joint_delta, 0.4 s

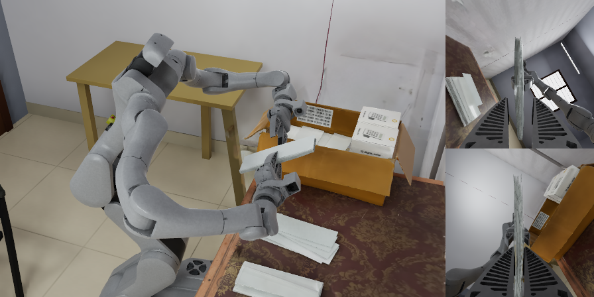R joints 3 -83 -73 -113 113 -37 50, 398 -26 366, 2 100 -4, 46 -4 -89, 17. L joints 44 53 -2 -101 -82 73 -59, 391 79 362, 0 -100 -1, -48 -1 88, 49. Base. Camera 477 -1348 1301, -15 81 -56, 98 19 0

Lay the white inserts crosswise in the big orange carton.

R485514502509488516528493 L464510565488409466593501
